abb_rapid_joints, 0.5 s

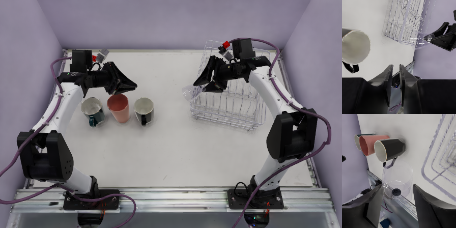R joints 11 101 89 -43 -39 33, 376 -103 224, 31 71 -64, -2 -67 -75, 48. L joints -2 88 74 -32 44 -42, 361 153 245, 46 -72 -52, 12 -54 84, 12. Camera -165 16 968, 49 -1 -87, 0 -100 1
T_ROB_R: MoveAbsJ [11.2,101.1,89.2,-43.3,-39.3,33.2], vmax, fine, tool0;
T_ROB_R: g_MoveTo 48.0;
T_ROB_L: MoveAbsJ [-2.5,87.8,73.6,-32.3,43.9,-42.3], vmax, fine, tool0;
T_ROB_L: g_MoveTo 11.6;

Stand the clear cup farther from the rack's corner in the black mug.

T_ROB_R: MoveAbsJ [12.1,100.1,71.1,4.5,-59.7,64.4], vmax, fine, tool0;
T_ROB_R: g_MoveTo 3.9;
T_ROB_L: MoveAbsJ [-9.5,83.2,57.6,8.7,45.9,-73.4], vmax, fine, tool0;
T_ROB_L: g_MoveTo 11.4;
